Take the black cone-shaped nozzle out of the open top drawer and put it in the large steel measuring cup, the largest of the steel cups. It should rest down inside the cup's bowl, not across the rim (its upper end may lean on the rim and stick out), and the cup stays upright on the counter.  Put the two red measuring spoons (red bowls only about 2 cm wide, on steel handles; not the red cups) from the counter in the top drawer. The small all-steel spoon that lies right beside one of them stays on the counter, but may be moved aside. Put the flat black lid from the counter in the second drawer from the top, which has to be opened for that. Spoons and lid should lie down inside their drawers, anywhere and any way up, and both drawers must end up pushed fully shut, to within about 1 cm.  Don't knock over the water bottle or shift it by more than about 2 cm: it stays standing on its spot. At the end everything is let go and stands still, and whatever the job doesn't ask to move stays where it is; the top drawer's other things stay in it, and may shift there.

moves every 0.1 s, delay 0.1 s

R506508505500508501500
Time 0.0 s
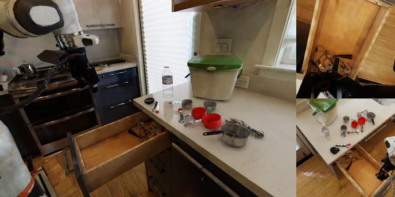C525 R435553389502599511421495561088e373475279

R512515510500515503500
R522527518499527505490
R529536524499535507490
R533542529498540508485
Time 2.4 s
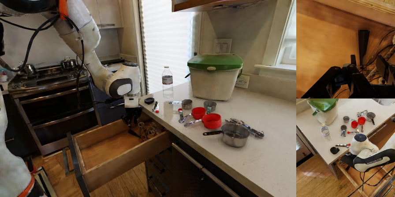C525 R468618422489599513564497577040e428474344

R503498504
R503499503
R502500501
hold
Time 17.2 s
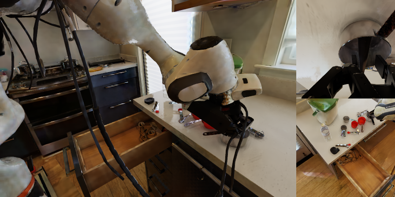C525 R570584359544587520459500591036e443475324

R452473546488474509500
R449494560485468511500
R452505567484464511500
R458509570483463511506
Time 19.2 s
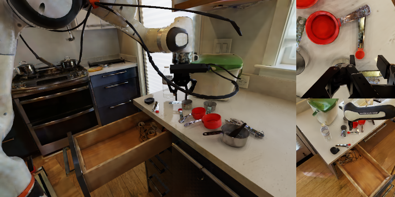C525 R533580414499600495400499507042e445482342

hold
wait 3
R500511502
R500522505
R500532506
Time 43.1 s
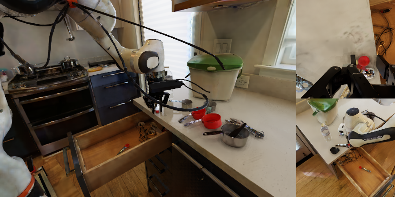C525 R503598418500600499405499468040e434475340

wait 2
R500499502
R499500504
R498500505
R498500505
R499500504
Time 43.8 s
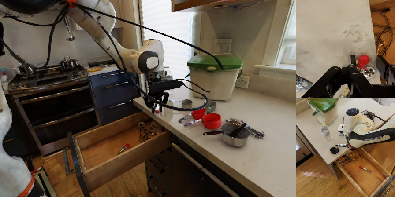C525 R503598418500600500405500468040e434475340

R500500503
R501500502500500500460
R502500502500500500460
R501500502500500500464
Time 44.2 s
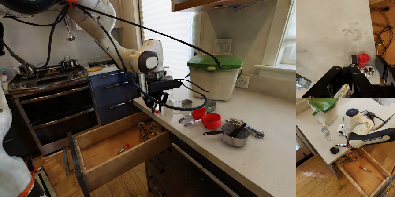C525 R502598419500600499405500468032e434475340

R501500502500500500474
R501501501500500501482
R501501501500500501482
R501501501500500501482
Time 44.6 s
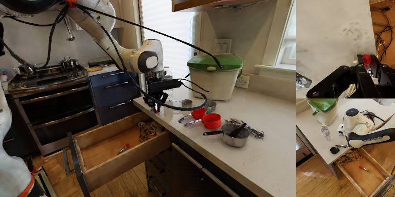C525 R502598419500600500405500468018e434475340

hold
hold
hold
hold
hold
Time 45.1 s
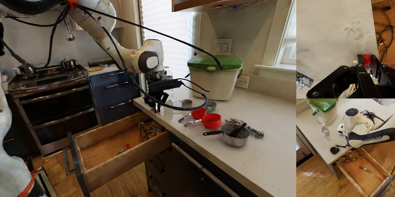C525 R503598420500600500405500468018e434475341

hold
hold
hold
hold
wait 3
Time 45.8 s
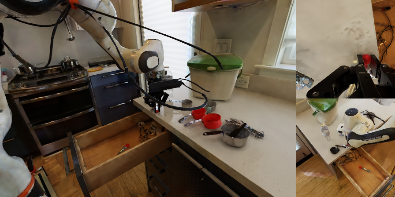C525 R503598419500600499405500468018e435475341

hold
R502499503500507500490
R505498506500514500490
R510495511500525500490
R515492516500533500490
R517486519500535499490
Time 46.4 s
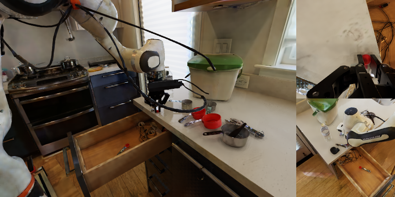C525 R505597420499600499401499487018e435476342

R516480522501534499490
R511471519501523499490
R507464514501514499490
R504466510501507500490
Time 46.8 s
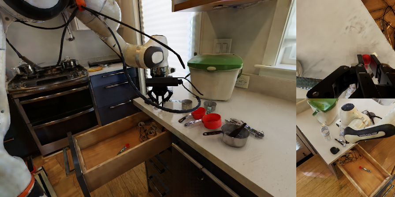C525 R508592424499600499401499512018e437477343

R502469507501504499490
R500476504
R498483502
R497487502
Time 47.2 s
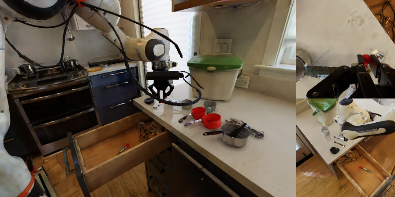C525 R510587426499600499401499514018e436477343

R496489502
R496490502
R496490502
R497490501
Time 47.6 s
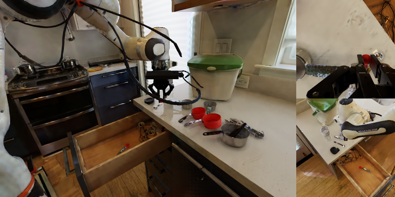C525 R510586426499600499401499515018e436477343

R497492500
R498496498
R499500498
R499503497
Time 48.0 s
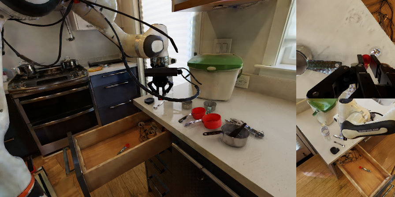C525 R509583427500600500401500516018e434476343

R499504498
R499503499
hold
hold
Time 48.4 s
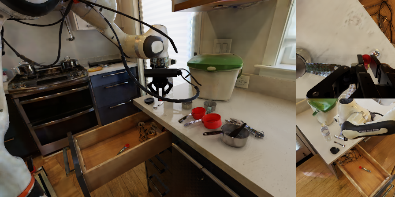C525 R509585426499600499401499516018e434476343

R501499502
R501499502
R501499502
R501500502
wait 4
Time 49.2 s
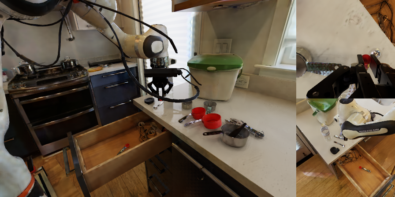C525 R509584426500600500401500516018e434475342

hold
R487501494500501501490
R473501488
R452501479500503500490
R436499471500504499490
R425498464499505499490
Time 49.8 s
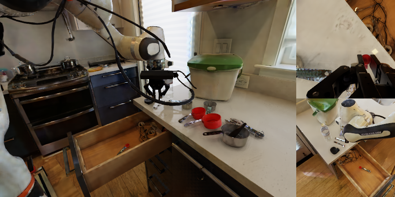C525 R502586424498600500401498517018e430473340

R421498460499505499490
R421505458500506498490
R424511459500506498490
R429525461500506498490
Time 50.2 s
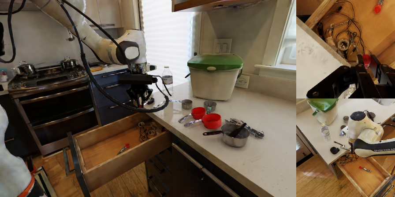C525 R477588413498600499403498522018e415466332

R433534464500506498490
R443547470500506498490
R450556476500506499490
R459563482500506499490
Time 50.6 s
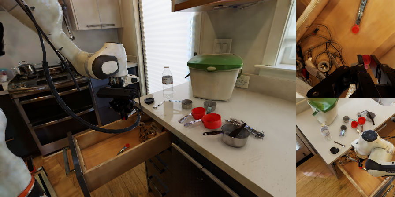C525 R460599405499600499404499527018e407464328

R464568487500506500490
R474567493500504500490
R483564498
R491557503
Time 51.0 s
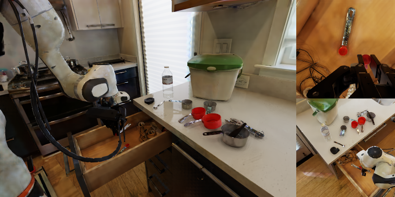C525 R449619398501600500406501533018e412466334

R496551506
R500542507
R502534508
R504522509
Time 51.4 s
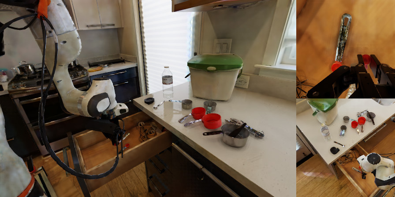C525 R447631397500600500406500533018e421470342

R504513509
R505507509
R505504508
R504504507
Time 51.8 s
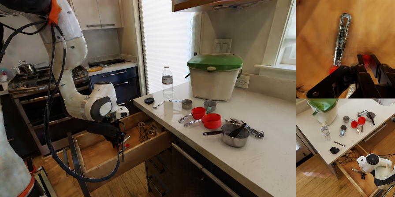C525 R447634398499600500406499534018e425473345

R504504507
R503504505
R502504504
R501503501
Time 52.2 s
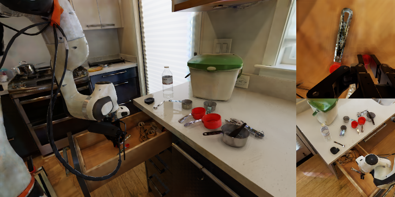C525 R448634399500600500406500533018e425473346

hold
hold
hold
R500498499
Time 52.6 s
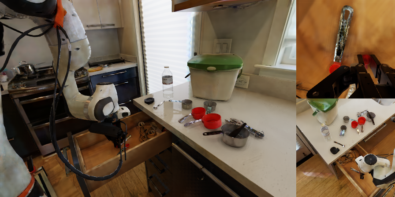C525 R448635400499600500406499533018e426474347

R500498499
R500498499
R500498499
R500498499
R500498499
R500498499
R500498500
R500498500
R500498500
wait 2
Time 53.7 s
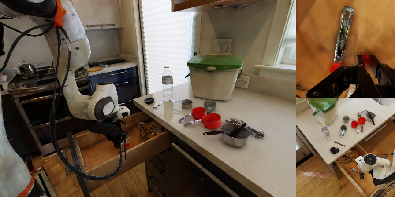C525 R448635400499600500406500533018e426474347

hold
hold
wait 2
R498500499500500500516
R499500499500500500516
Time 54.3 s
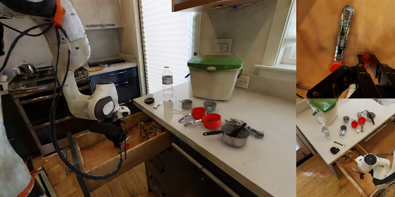C525 R448635400500600500405500533018e426474346

R499500499500500500516
R499500499500500500508
hold
hold
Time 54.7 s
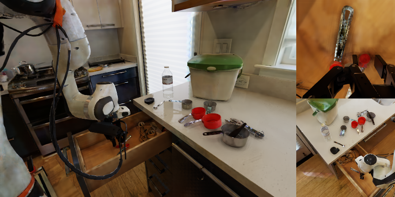C525 R448635400500600499405500533034e425474346

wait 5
R500485500497500497500
R501470499494500494500
R499446498488500488500
R499427498485501484500
R486420495485505482500
